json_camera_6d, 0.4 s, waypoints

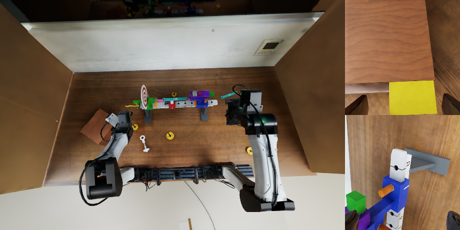R 268 -29 667, -1 -21 98, 14 97 21, 69. L -339 60 868, -58 -11 81, 54 -79 28, 58. Camera 909, -1 -35 -94
{"right": {"position": [0.268, -0.029, 0.667], "rotation": [0.991, -0.135, -0.019, 0.136, 0.969, 0.207], "gripper": 0.069}, "left": {"position": [-0.339, 0.060, 0.868], "rotation": [-0.606, -0.602, -0.520, 0.542, -0.791, 0.284], "gripper": 0.058}}

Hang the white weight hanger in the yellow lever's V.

{"right": {"position": [0.248, -0.020, 0.674], "rotation": [0.976, -0.217, -0.008, 0.214, 0.956, 0.199], "gripper": 0.070}, "left": {"position": [-0.331, 0.059, 0.851], "rotation": [-0.611, -0.588, -0.530, 0.537, -0.800, 0.267], "gripper": 0.058}}
